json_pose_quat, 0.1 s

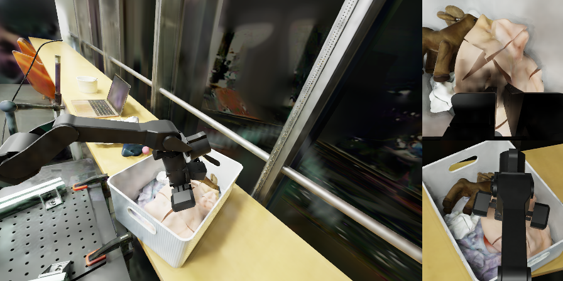R 532 -92 104, 30 -9 -95, -34 -94 -2, 2. Camera 292 -401 545, 61 63 -48, 78 -58 22
{"arm": {"position": [0.532, -0.092, 0.104], "rotation": [0.018, 0.972, -0.174, 0.159], "gripper": 0.002}}

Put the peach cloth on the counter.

{"arm": {"position": [0.533, -0.092, 0.131], "rotation": [0.019, 0.966, -0.176, 0.188], "gripper": 0.000}}
